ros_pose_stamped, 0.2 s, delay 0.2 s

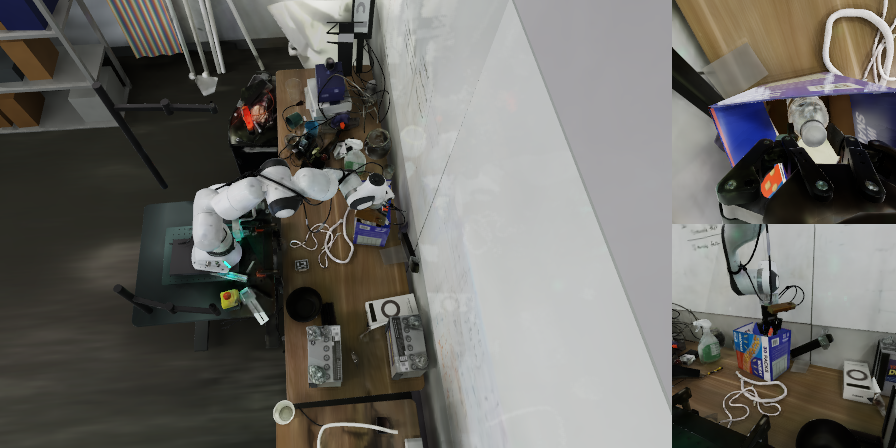R 668 149 195, 0 -1 -100, -92 38 0, 46. Camera 450 -806 2053, 2 45 -89, 100 -7 -1
pose: {position: {x: 0.6680, y: 0.1488, z: 0.1951}, orientation: {x: 0.556, y: -0.831, z: 0.003, w: 0.002}}
gripper: {position: 0.0458}

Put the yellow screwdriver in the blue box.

pose: {position: {x: 0.6670, y: 0.1472, z: 0.1968}, orientation: {x: 0.556, y: -0.831, z: 0.000, w: 0.002}}
gripper: {position: 0.0457}
